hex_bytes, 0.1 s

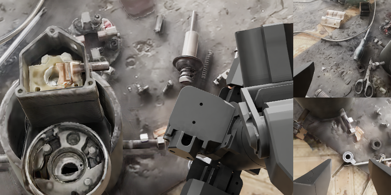R 69 882 255, -35 92 19, 38 -5 93, 41. L -320 735 197, 12 66 74, 99 -1 -16, 85. Camera 1005, 0 94 34, 100 0 0

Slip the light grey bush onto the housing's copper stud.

7EC80B84582F7FB7D8790800800800800800800016
